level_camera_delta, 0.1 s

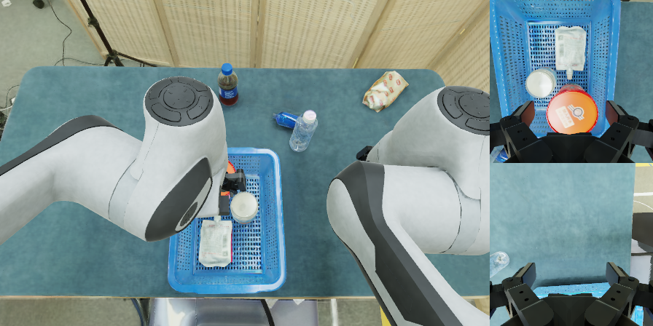R 235 589 167, 0 100 0, -6 0 -100, 85. L -65 592 177, -1 100 0, -100 -1 -1, 85. Camera 838, 1 93 38, 100 -1 0

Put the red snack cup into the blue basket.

done
